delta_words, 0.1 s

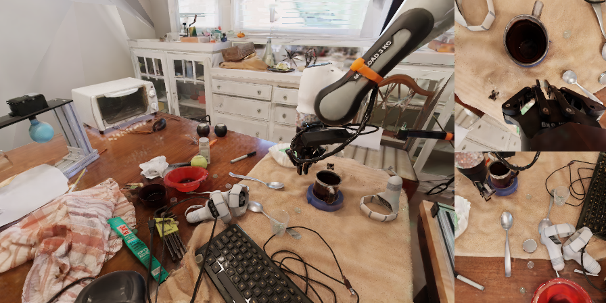R 256 454 618, 3 100 -6, -99 2 -17, 14. Camera 512, -1 52 86, 100 1 0

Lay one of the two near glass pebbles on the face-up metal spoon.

R left 47 down 3 near 11 tipnear 2 cw 10 close 14
